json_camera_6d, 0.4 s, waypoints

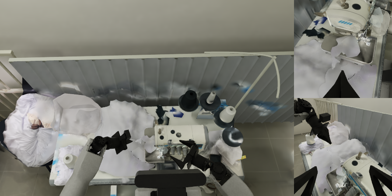R 146 251 1022, -81 -35 48, 55 -73 39, 89. L -92 241 1153, 71 9 70, 35 82 -46, 0. Camera 1250, -1 -49 -87
{"right": {"position": [0.146, 0.251, 1.022], "rotation": [-0.213, -0.582, -0.785, 0.552, -0.735, 0.395], "gripper": 0.089}, "left": {"position": [-0.092, 0.241, 1.153], "rotation": [0.617, -0.568, -0.544, 0.349, 0.817, -0.458], "gripper": 0.000}}

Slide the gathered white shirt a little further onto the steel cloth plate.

{"right": {"position": [0.146, 0.251, 1.022], "rotation": [-0.214, -0.581, -0.785, 0.552, -0.735, 0.393], "gripper": 0.090}, "left": {"position": [-0.091, 0.243, 1.153], "rotation": [0.616, -0.570, -0.544, 0.348, 0.816, -0.461], "gripper": 0.040}}
